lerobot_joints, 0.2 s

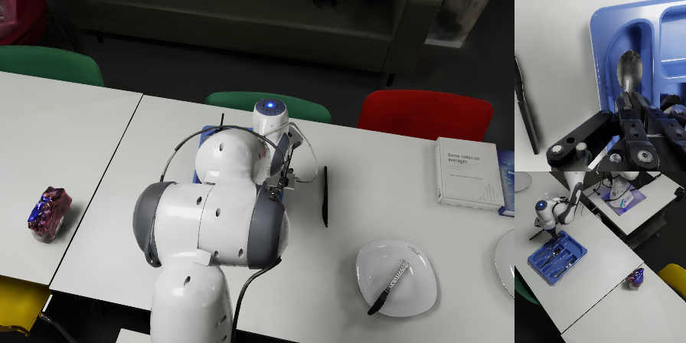R joints 7 32 -7 -109 3 141 -3, 631 0 84, 0 -4 -100, -5 100 -4, 8. Camera 12 -95 1110, 53 12 -84, 22 -98 0
{"j1.pos": 7.3, "j2.pos": 32.2, "j3.pos": -6.9, "j4.pos": -109.0, "j5.pos": 3.4, "j6.pos": 141.0, "j7.pos": -3.0, "grip.pos": 9}

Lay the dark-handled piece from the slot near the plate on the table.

{"j1.pos": 4.7, "j2.pos": 35.2, "j3.pos": -6.7, "j4.pos": -103.3, "j5.pos": 4.2, "j6.pos": 138.3, "j7.pos": -7.4, "grip.pos": 0}
